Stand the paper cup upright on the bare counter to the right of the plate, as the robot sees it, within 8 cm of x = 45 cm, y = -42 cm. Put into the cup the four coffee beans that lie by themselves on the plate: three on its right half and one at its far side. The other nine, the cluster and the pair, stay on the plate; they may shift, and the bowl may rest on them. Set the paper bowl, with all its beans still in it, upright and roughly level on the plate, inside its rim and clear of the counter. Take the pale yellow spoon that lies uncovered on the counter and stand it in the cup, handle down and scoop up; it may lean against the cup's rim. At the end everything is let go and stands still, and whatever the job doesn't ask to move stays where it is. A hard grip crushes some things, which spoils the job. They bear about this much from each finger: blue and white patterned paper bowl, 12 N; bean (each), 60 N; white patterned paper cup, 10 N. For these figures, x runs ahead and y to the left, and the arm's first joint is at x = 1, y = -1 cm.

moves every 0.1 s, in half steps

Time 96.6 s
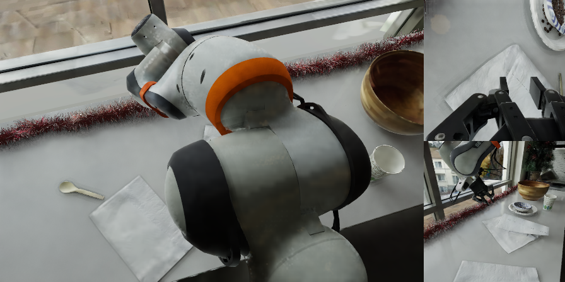C563 R509677364557581487562448441032e514570274

R322520493528540502500e435546526
R315518485528542502500e431548524
R310518476528546502500e427550519
R308520468528548502500e425552516
R309520456525548502500e422554513
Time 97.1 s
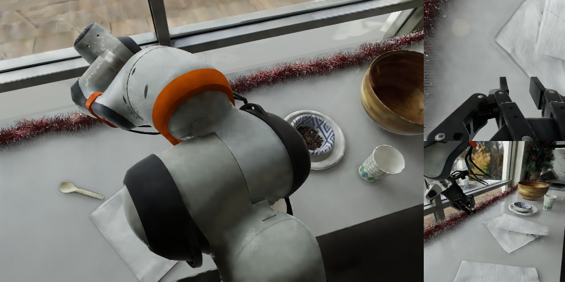C563 R473681359552585491545465418032e501575275

R309522446525548502500e421556509
R314520437524548503500e422556503
R317520429523548502500e421556499
R327518421520548502500e422556495
R334518415520548502500e424556491
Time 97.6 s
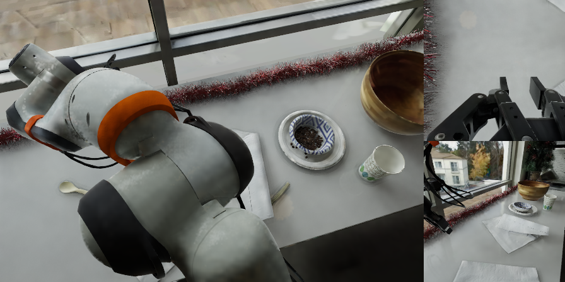C563 R438685345546588493521482404032e488581273

R343518412517548501500e427554488
R355516408516546500500e430554485
R366514409513544500500e433552483
R377514410513540500500e439550481
R390512412510538499500e445548481
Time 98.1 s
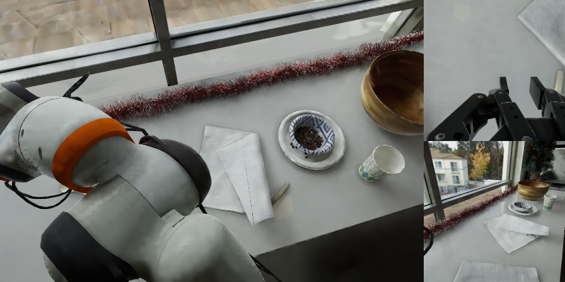C563 R411688327542590493496494400032e476587269

R405510418509534498500e451544481
R420508423506532498500e456542482
R433508433503528497500e462538485
R447506443503524497500e468534487
R461504457500520497500e475530492
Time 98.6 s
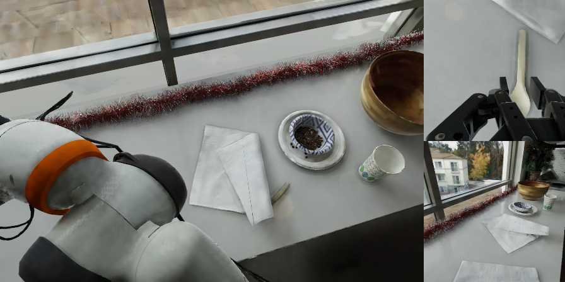C563 R396690313540591492480500402032e469591265

R476502471500514497500e482526497
R487498485497510497500e487522500
R496498493496506495500
R500496497495504497500
R502498496495504497500
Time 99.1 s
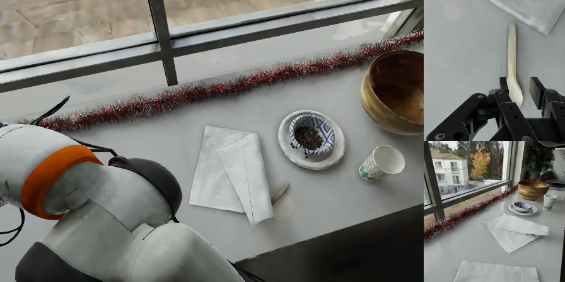C563 R394690311540591492476502403032e467593264

R502498496495504497500
R502498496495504497500
hold
hold
hold
